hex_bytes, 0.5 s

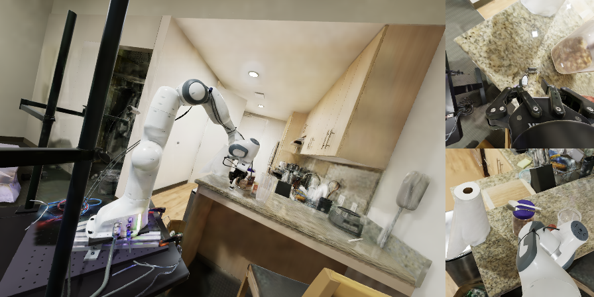R 177 280 992, -3 89 45, 87 -19 45, 51. Camera 344, 3 8 100, 95 -30 0

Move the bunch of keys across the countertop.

7C57AE8768AD8B8B04689
